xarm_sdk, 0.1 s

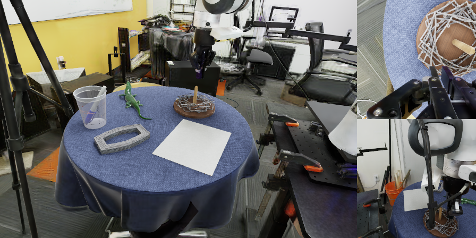R 475 -217 115, 0 1 -100, 55 84 1, 13. Camera 413 556 378, 15 -84 -52, -98 -21 6
arm.set_servo_cartesian([474.5, -217.0, 114.7, 179.4, -0.5, 146.8])
arm.set_gripper_position(129)

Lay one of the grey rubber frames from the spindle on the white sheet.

arm.set_servo_cartesian([481.6, -220.9, 65.7, 179.7, -0.3, 147.1])
